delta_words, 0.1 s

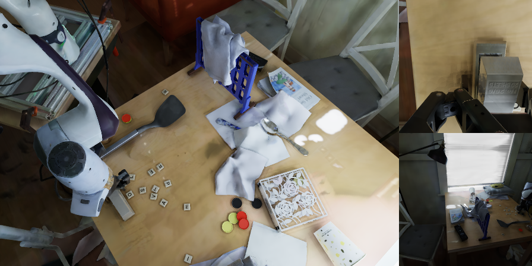R -268 809 196, -4 100 5, 79 0 62, 56. Camera 820, 0 89 45, 100 0 0

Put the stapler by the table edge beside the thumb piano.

R left 1 tipaway 0 close 4
